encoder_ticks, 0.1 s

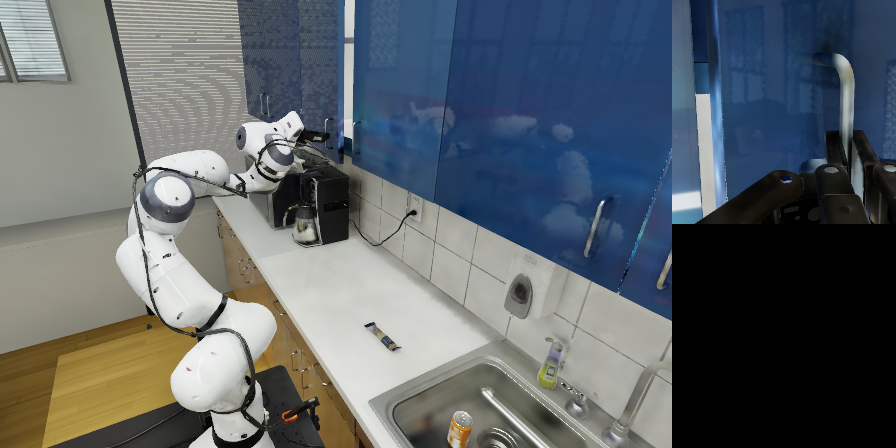R joints -50 -45 81 -104 -6 175 48, 496 579 665, 94 32 -13, -33 94 -1, 7. Camera -70 -620 941, 41 81 -42, 89 -45 0
1474,1537,2970,862,1983,4034,2596,7

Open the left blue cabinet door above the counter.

1558,1441,2910,831,2005,3985,2647,0
